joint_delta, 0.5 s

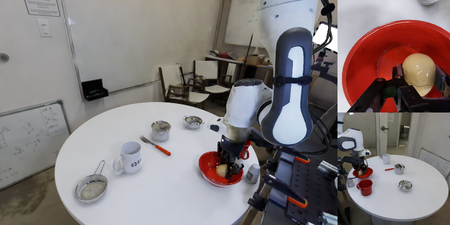R joints 8 37 -7 -155 -21 191 -28, 330 37 44, -3 1 -100, -78 63 3, 44. Camera 231 523 510, 55 -70 -47, -77 -64 6

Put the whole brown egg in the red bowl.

R525553485538513530512460
